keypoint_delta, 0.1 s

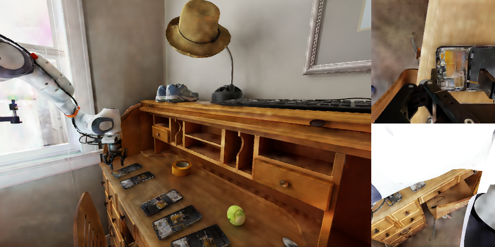R -405 418 830, 0 100 0, 65 0 76, 55. Camera 638, 0 19 98, 100 0 0

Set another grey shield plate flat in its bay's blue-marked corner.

R500499499505501502498501496
